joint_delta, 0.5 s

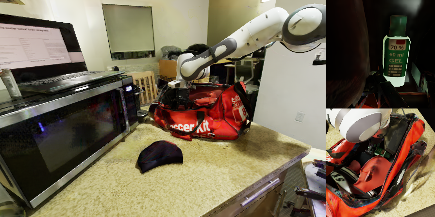R joints -24 44 19 -80 -7 122 -110, 724 -101 33, 2 11 -99, -97 -25 -5, 50. Camera 346 617 406, 54 -76 -37, -83 -56 -5

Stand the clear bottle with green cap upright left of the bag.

R510515492516477508517501
